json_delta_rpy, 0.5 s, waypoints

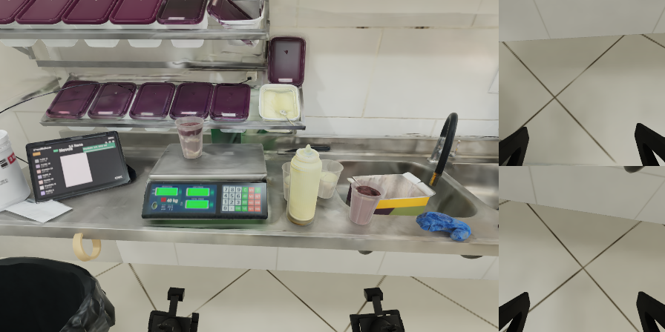R 585 -304 -297, 77 -10 -64, 0 -99 16, 89. L 586 275 -304, 77 4 -64, -3 -99 -10, 89. Base. Camera 151 59 466, 88 0 -48, 1 -100 0

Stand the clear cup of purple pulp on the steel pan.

{"left": {"position": {"x": 0.0, "y": -0.3, "z": 0.0}}, "base": {"forward": 21.0, "left": -7.1, "turn_left": 0.0}}
